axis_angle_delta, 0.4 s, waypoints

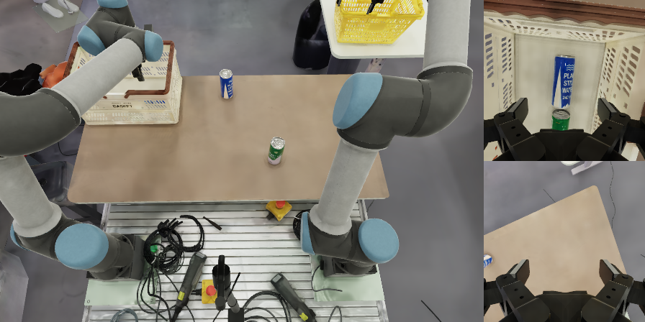R 678 -393 423, -1 1 -100, -40 -92 0, 85. L 633 326 205, 0 0 -100, -100 -9 0, 85. Camera -149 -22 1045, 43 -1 -90, -2 -100 1

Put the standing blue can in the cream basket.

right position: 0.0 0.0 0.0; rotation: -0.02 0.85 0.53 0.1; gripper: 8.5
left position: 1.5 -10.5 9.6; rotation: 0.01 -0.01 1.00 20.3; gripper: 8.5
